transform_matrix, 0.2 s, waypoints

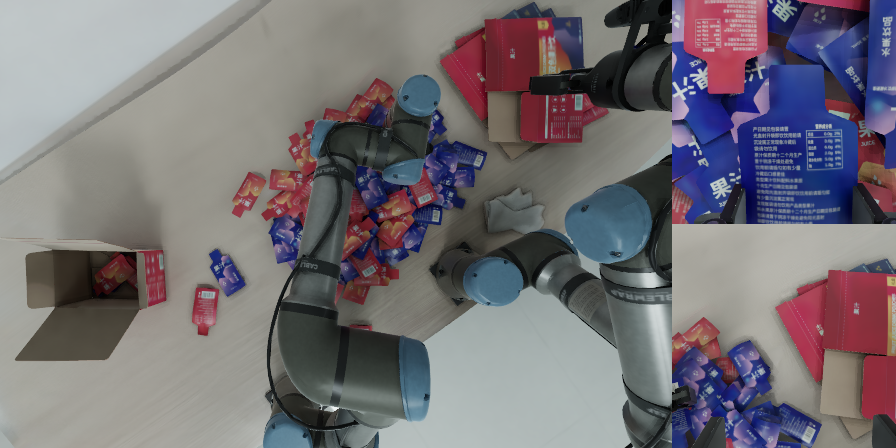R 294 -541 439, 40 -22 -89, -49 -87 0, 88. L 428 -341 102, 0 4 -100, 21 98 4, 65. Camera 302 -66 999, 4 -3 -100, -60 -80 0
right matrix: 0.776 -0.491 0.396 0.294 -0.440 -0.871 -0.220 -0.541 0.453 -0.004 -0.892 0.439; gripper: 0.088
left matrix: -0.978 0.206 0.004 0.428 0.206 0.978 0.040 -0.341 0.005 0.040 -0.999 0.102; gripper: 0.065

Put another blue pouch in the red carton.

right matrix: 0.776 -0.492 0.395 0.294 -0.440 -0.870 -0.220 -0.541 0.452 -0.004 -0.892 0.439
left matrix: -0.986 0.165 0.002 0.446 0.165 0.985 0.040 -0.324 0.004 0.039 -0.999 0.110; gripper: 0.026
